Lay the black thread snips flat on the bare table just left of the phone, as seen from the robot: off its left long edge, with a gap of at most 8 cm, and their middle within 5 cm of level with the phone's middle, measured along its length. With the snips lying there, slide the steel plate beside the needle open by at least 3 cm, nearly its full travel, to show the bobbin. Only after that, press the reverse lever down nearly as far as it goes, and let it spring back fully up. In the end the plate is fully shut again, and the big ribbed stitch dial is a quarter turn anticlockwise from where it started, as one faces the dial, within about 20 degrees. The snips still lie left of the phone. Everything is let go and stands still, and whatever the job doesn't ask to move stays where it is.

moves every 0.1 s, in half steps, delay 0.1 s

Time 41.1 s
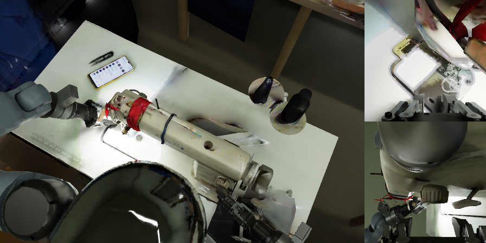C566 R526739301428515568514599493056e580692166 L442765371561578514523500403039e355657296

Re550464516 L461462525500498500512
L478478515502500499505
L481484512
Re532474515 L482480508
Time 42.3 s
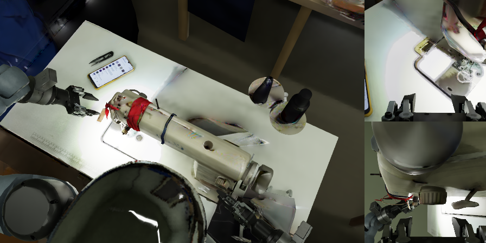C566 R526739301428515568514599493056e594682173 L430755377561578515523500403052e354658289

Re529474518 L497494503
Re527476517
hold
hold
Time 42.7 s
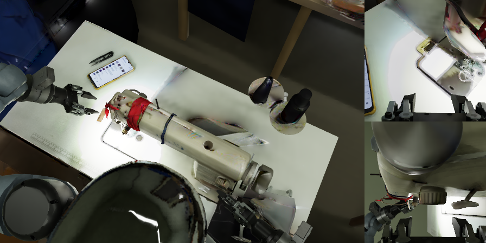C566 R526739301428515568514599493056e596680175 L429754378560578515524501403052e354658289

hold
R503502512
R504502524
R506502530
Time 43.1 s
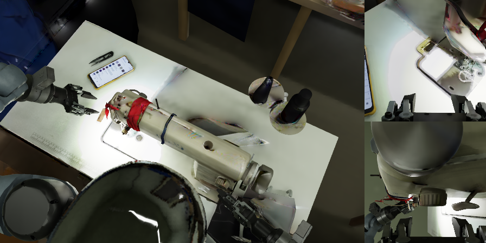C566 R526739303428515568514599493056e596681176 L430754378561578515524501403052e354658289

R506502530e509512522
R508504525e516502524
R509504518
R508504508
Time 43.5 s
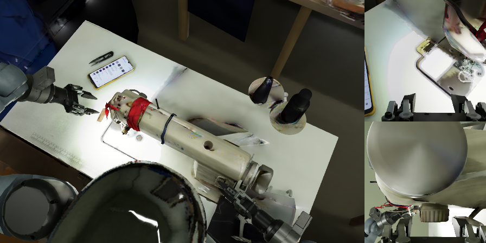C566 R528739308428515568514599493056e597684179 L430754378561578515523501403052e354658289

hold
R500502500497500499470
R500502500497500499470
R500500500500500500478
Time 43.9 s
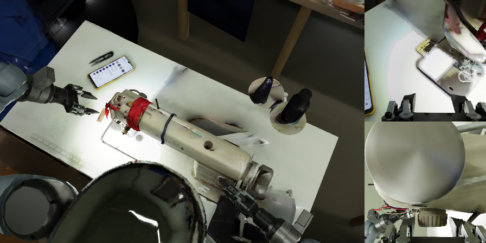C566 R528739309428516568514599492043e597685179 L430754378561578515523501403052e354658289

R500498500500500500483
R500500500500500500483
R500500500500500500483
R500500500492500486490
R500502500484500472490
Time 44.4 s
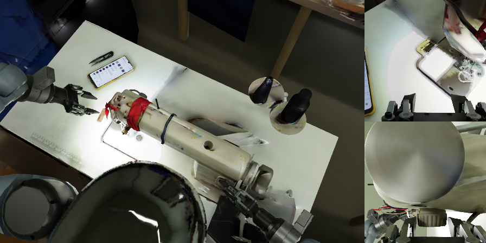C566 R528739309428517568516598492043e598683179 L430754378561578515523501403052e354658289

R499502498482500466490
R499502498484500466490
R499502498483500464490e521464515
R499502498483498464490e518480517
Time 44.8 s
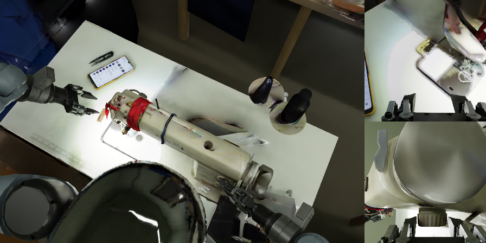C566 R528740308437544564540589478043e603675181 L430754378561578515523501403052e354658289

R499502498483498464490
R500502500481498465490
R500502500481500465490
R502500499484500466490
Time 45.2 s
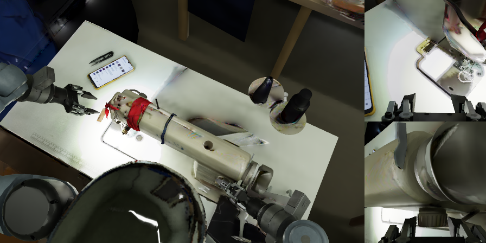C566 R528740308451567555561572467043e604679187 L430754378561578515523501403052e354658289

R502502499484500466490
R502502499484498466490
R502502499482498466490
R502502499481498465490
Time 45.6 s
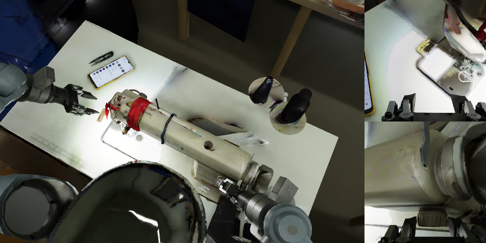C566 R529741308469583546576550459043e603693202 L430754378561578515523501403052e354658289

R502502499481500465490
R502502499483498464490e550452668
R502502499482498466490e590342703
R504502498480498463490e571282730
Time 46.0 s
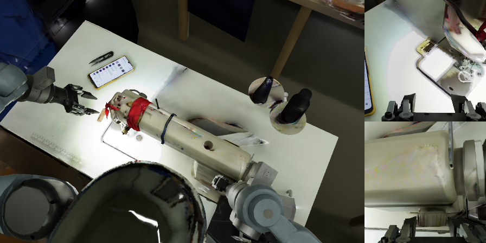C566 R529741308490593535585526454043e605690232 L430754378561578515523501403052e354658289

R506502498479498459490e519274739
R506500500481496458490e467282724
R506500500481496460490e426314688
R504500500482496462490
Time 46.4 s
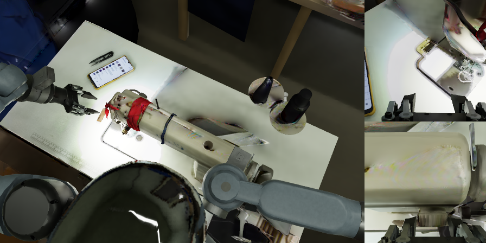C566 R530741307515597521588497452043e606656269 L430754378561578515523501403052e354658289

R503500501488496477490
R503500501497498493490e478474524
R500500500500498500521e496488502
R500500500500500500521
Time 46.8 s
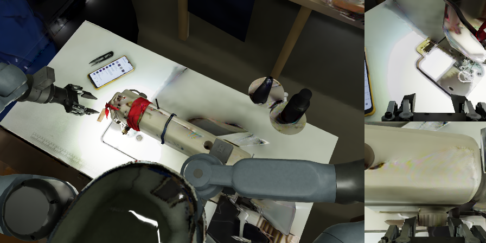C566 R530741307524596517587486453045e597643283 L430754378561578515523501403052e354658289

R502500499499500498518
R502500499499500498505
hold
hold
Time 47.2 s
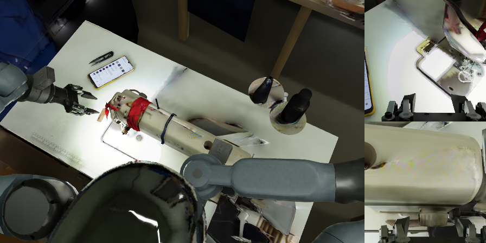C566 R530741307524596517587486454063e598642281 L430754378561578515523501403052e354658289

hold
R496476495503500507500
R490452491509500516500
R495440487514500524500
R503442477516498528500
R513444473516498528500
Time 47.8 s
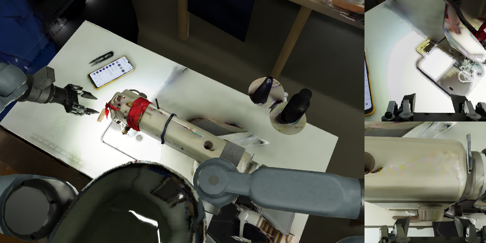C566 R530731305510597524588503453063e607640267 L430754378561578515523501403052e354658289

R514446471516498528500
R509468481509500518500
R503488492504500505500
R496498502
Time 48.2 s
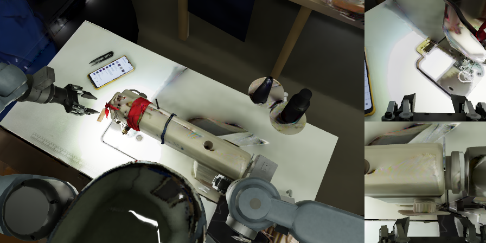C566 R532725301498595530587517453063e616640245 L430754378561578515523501403052e354658289

hold
hold
hold
hold
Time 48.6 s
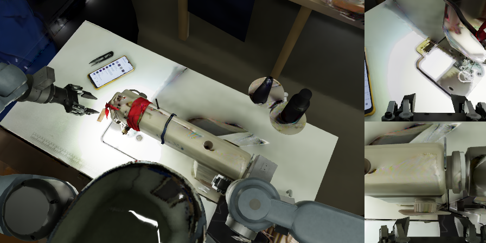C566 R532724301498595531587517454063e616640245 L430754378561578515523501403052e354658289

hold
hold
hold
hold
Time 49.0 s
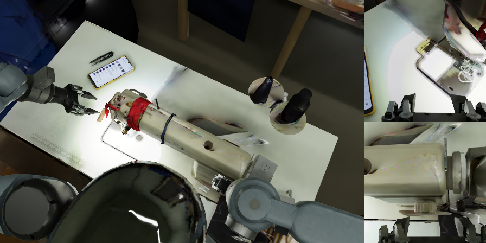C566 R532724301498595531587517454063e616640245 L430754378561578515523501403052e354658289

hold
hold
hold
hold
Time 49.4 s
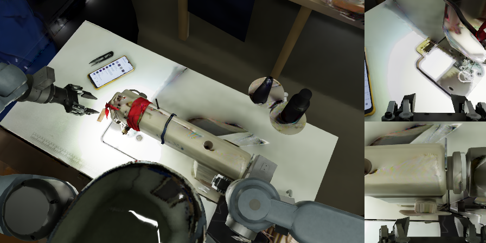C566 R532724301498595531587517454063e616640245 L430754378561578515523501403052e354658289

hold
hold
hold
hold
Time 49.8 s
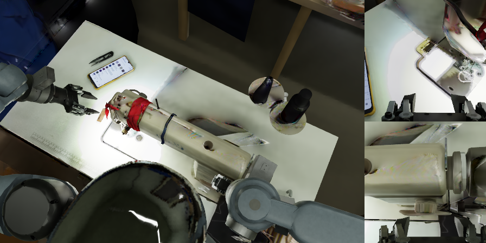C566 R532724301498595531587517454063e616640245 L430754378561578515523501403052e354658289

done
